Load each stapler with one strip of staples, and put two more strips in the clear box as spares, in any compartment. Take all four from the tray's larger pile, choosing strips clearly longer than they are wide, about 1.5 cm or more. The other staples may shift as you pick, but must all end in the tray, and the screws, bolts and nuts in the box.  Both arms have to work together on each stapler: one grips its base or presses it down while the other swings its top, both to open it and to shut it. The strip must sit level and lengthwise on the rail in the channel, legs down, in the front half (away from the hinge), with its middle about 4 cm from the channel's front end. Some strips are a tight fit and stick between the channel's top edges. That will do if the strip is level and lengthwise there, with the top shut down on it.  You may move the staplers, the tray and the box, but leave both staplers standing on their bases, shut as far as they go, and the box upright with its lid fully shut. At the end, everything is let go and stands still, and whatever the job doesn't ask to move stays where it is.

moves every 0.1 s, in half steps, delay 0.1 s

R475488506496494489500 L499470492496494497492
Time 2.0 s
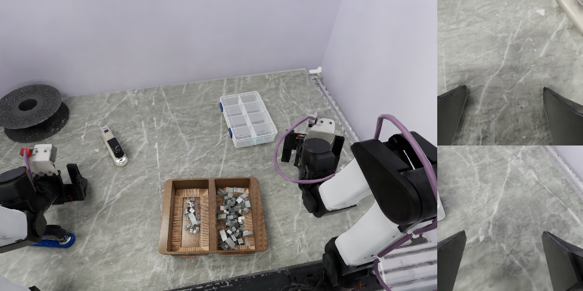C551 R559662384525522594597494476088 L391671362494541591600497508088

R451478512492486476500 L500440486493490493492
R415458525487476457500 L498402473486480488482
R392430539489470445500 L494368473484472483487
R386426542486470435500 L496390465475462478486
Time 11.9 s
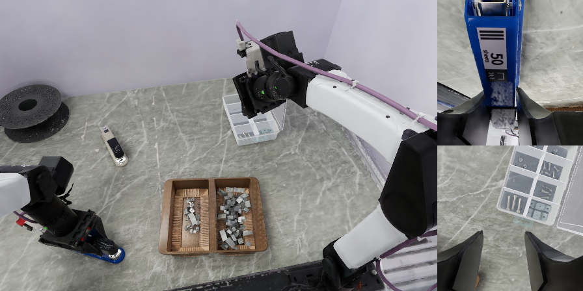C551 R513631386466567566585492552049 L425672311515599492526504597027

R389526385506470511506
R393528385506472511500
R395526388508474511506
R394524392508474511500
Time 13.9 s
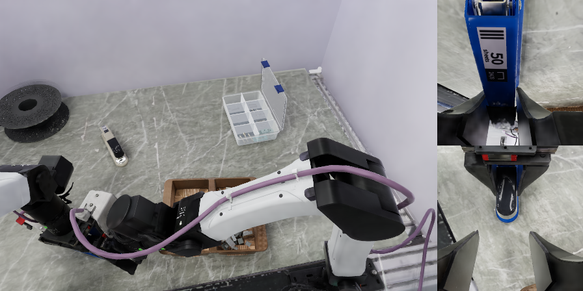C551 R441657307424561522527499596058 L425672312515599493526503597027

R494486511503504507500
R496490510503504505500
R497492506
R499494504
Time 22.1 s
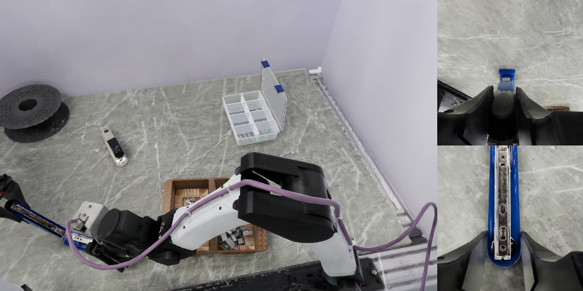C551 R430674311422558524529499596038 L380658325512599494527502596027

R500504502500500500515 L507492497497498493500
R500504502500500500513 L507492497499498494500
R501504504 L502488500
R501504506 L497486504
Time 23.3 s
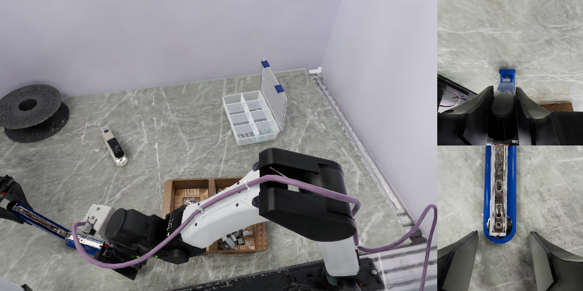C551 R440673309429567522527498596060 L382658324517598491527504596026

R540326504497518516494 L495500503
R557344513494528511494 L495504503
R585380526490540498488 L495506503
R606406535485548490488 L495506503
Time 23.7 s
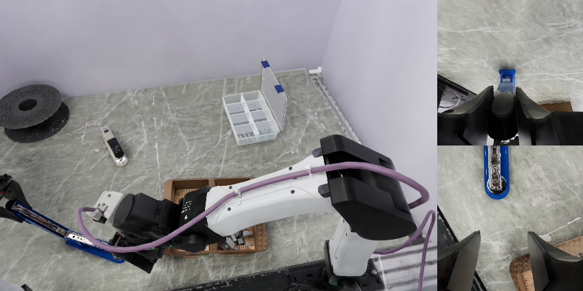C551 R453659308436573523532498595054 L382657325516599493527502596026

R621426542484554483488 L498506502
R628436549483558481488 L498506502
R627444551485558481488 L498506500
R626452547486556484488 L500504498
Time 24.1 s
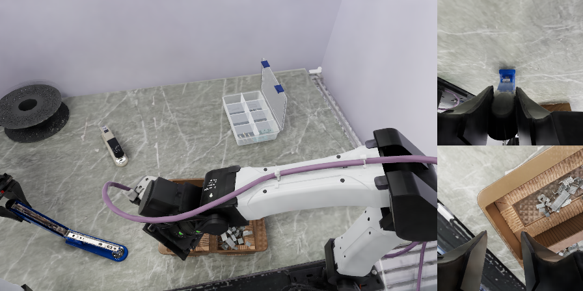C551 R476656311459587526551498586037 L381657325515599494527502596026

R607478540493544493488 L501504496
R592504535498532502491 L501504496
R560520528503520509495 L501504496
R524518526505510517500 L501504496
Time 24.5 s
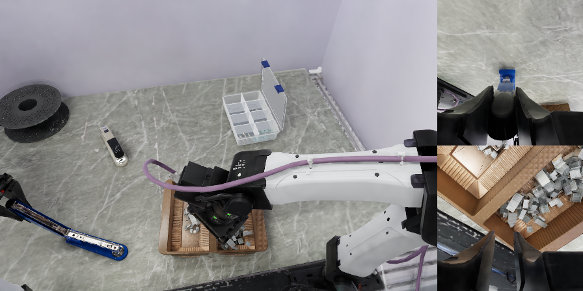C551 R499658315481595526567493573022 L381657326515599494527501596026

R480494525510504528500 L501504496
R455478525511502532500 L501504496
R437464528514500537500 L501504496
R432462530514500537500 L501504496
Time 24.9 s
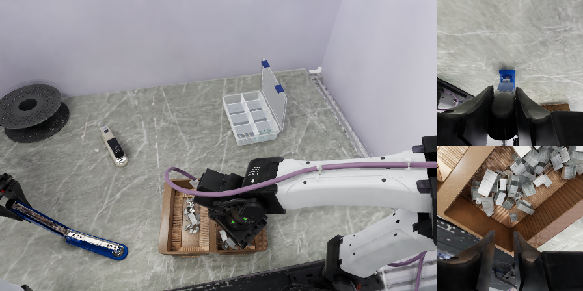C551 R508664315487596524570491571022 L381657326515599494527502596026

R434464530515500535500 L501504496
R437464528513500534500 L503502496
R441466527513500533500
R447470524512500526500
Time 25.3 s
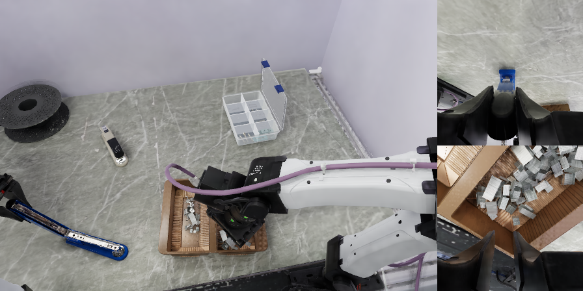C551 R506662316482595526570494571022 L381658325515599494526502596026

R457478517509500520500
R465486515506500513500
R474488512504502511500
R485494508503502507500
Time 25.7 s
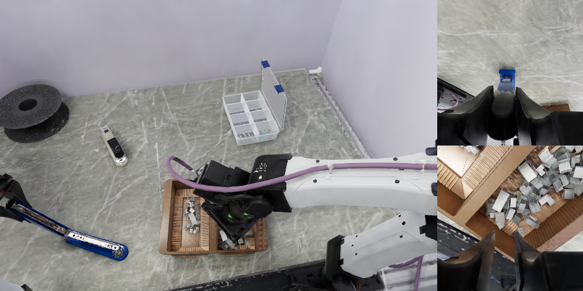C551 R501660318474592528570498571022 L381658325515599494526502596026

R495500505
hold
R504502501
R504502501
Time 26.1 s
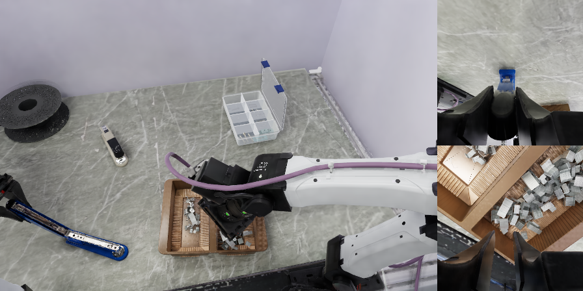C551 R499659319471591530570499571022 L381658325515599494526502596026

R504502499
R504502499
R504504499
R504502499
R504502499
R502502498
R504502499
R501522496
R497542491
R497556491
R501568492
R501552494
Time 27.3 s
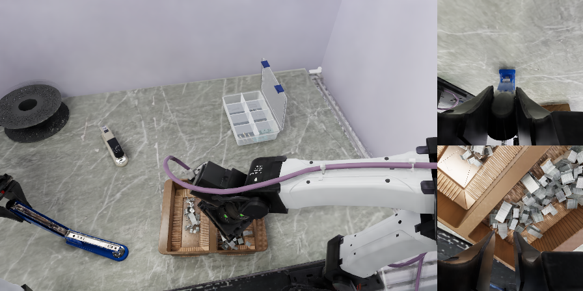C551 R499663319474592530571498570022 L381658325515599494526502596026

R497530495
R492514497
R495512495
R501512494
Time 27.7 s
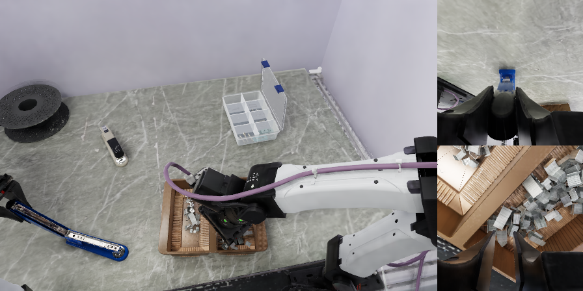C551 R499666319473592530571498570022 L381658325515599494526502596026

R503514492
R503512492
R503508494
hold
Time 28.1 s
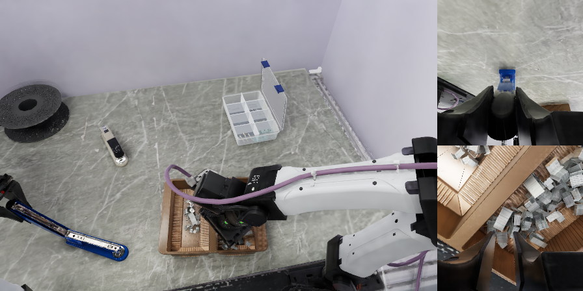C551 R499668318473592530571498570022 L381658325515599494526502596026

hold
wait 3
R501502496
R501504494
R501508494
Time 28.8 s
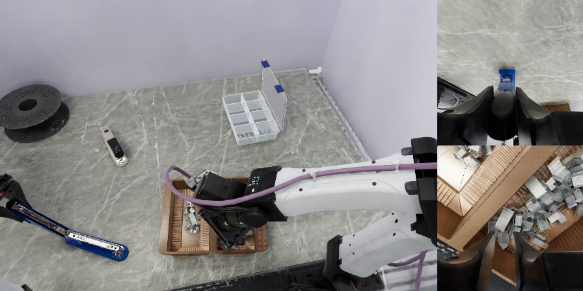C551 R499668318473592530571498570022 L381658325515599494526502596026

R500512498
R500514500
R498516502
R498512502
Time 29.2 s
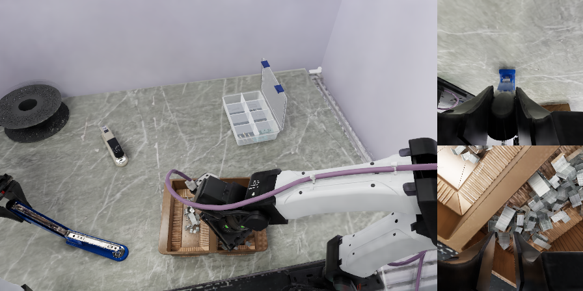C551 R500670317473591530571498570022 L381658325515599494526502596026

R498508502
R498506502
R498504502
R498504502500502498495
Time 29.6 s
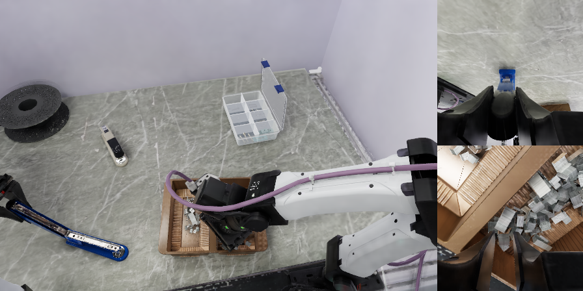C551 R500671317473591530571498570022 L381658325515599494526502596026

R498504502500502498495
R498504500500500500492
R496504497498500500493
R496504497498500500495
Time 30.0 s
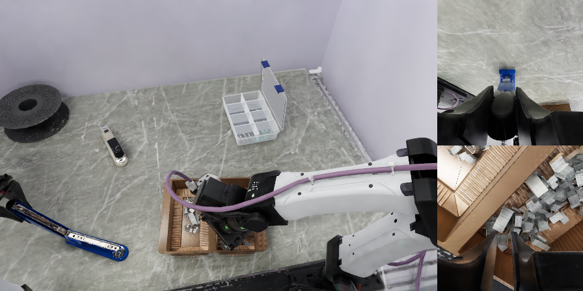C551 R500671318473591531571497570016 L381658325515599494526502596026

R498504498498500500494
R500504498498500500495
R500504498498500500495
R500504498498500500495
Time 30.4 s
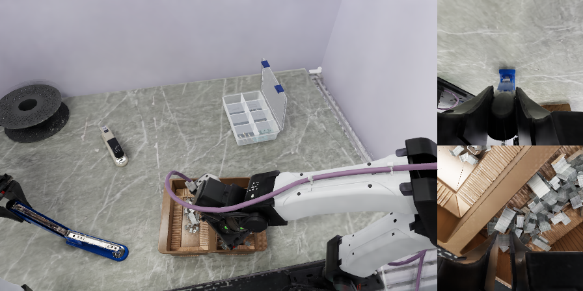C551 R499671318473591531571498570013 L381658325515599494526502596026

R498496500498500500506
R498490500
R498470500
R498450500
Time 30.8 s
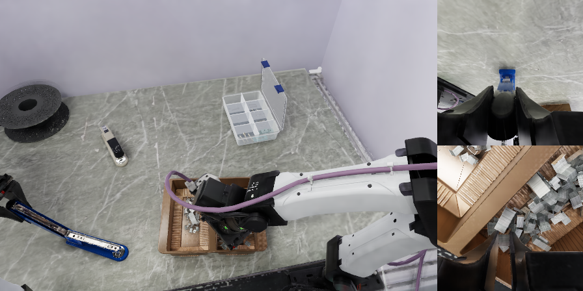C551 R499671318473591531571497570013 L381658325515599494526502596026

R500428498
R500410498
R507426497
R511446496
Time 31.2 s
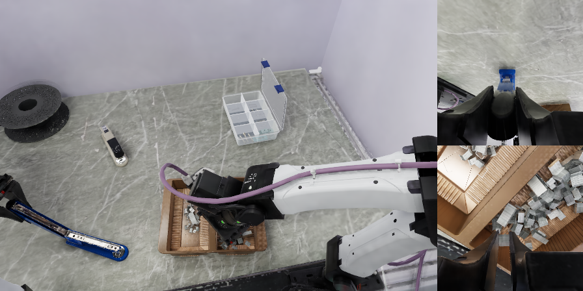C551 R498664318473591531571497570013 L381658325515599494526502596026

R515468494
R513476494
R507474495
R505474497
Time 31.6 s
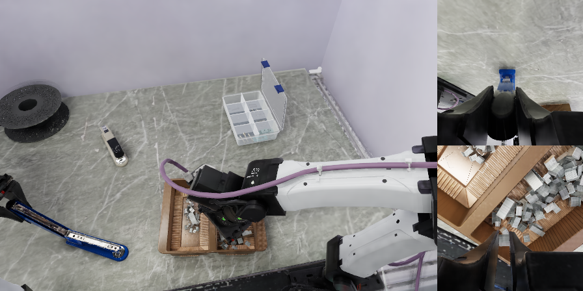C551 R499662318475592530571497570013 L381658325515599494526502596026

R502474498
R498480500
R498490500
hold
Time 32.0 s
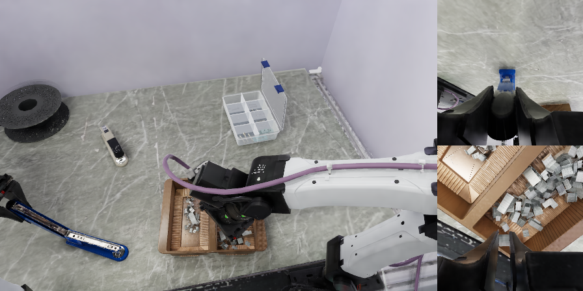C551 R499659317473591530571498570013 L381658325515599494526502596026

hold
hold
hold
R496482501
R492460501
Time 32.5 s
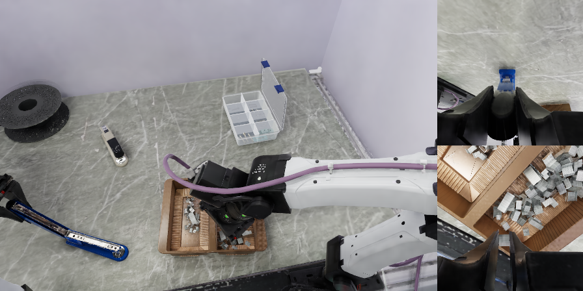C551 R499658317473591530571498570013 L381658325515599494526502596026

R446458507502488500500
R405472511502478500500
R368500513500468498500
R350518510501460496500
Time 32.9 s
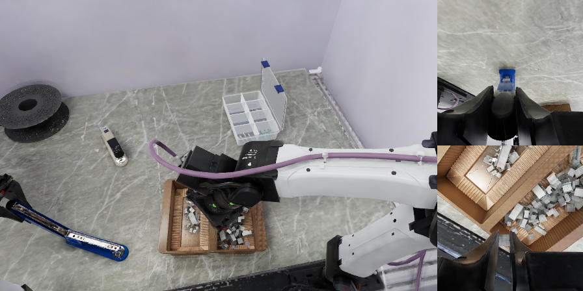C551 R490651319470591530569499573013 L381658325515599494526502596026

R336514512504456503500
R323506514505454509500
R323504514504454511500
R325510514505456509500
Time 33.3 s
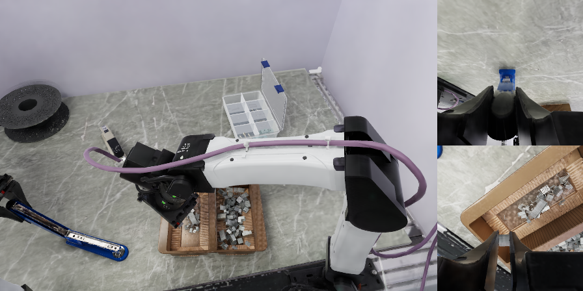C551 R466653321466591524555498584013 L381658325515599494526502596026

R334532511505458507500
R345552507503460505500
R370576503502464500500
R387590500502470498500
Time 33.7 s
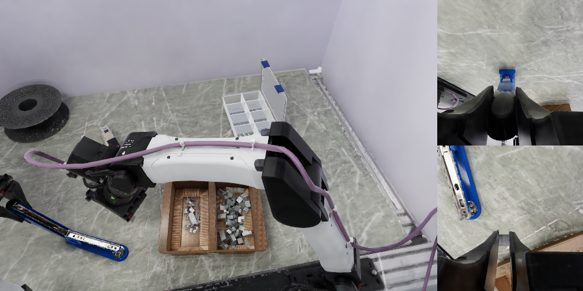C551 R439657325458589519539499592013 L381658325515599494526502596026

R432590497501478496500
R465586492500484498500
R489566490500490500500
R487548494501492504500
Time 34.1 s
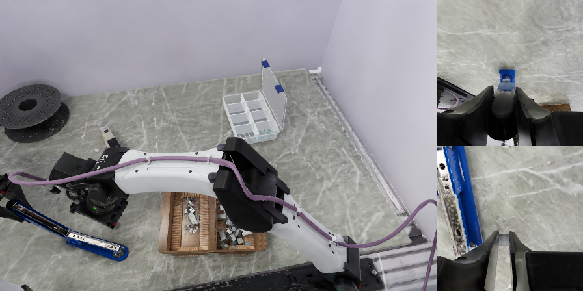C551 R430669326459590515531498595013 L381658325515599494526502596026

R489536494501494504500
R489526494501496504500
R493528495502496502515
R495526493500496500515
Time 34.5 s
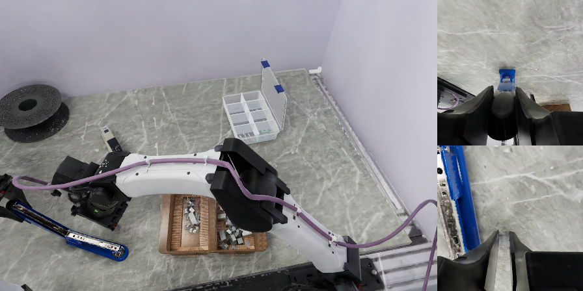C551 R429672326457589515530498595014 L381658325515599494526502596026

R497526493500496500513
R497524493
R499524494
R499520494
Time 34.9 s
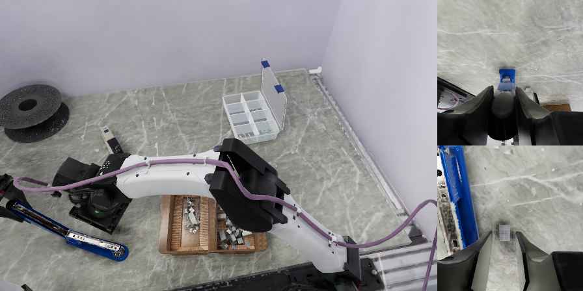C551 R428673326457589515530498595027 L381658325515599494526502596026

R499512496
R500504498503498507500
R502500500506500515500
R504492501508500528500
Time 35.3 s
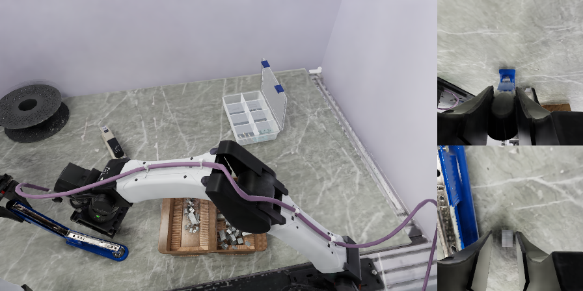C551 R428676325456589514528498596028 L381658325515599494526502596026

R500500500500500500500
R500500500500500500500
R491502503498500489500
R506502499497500493500
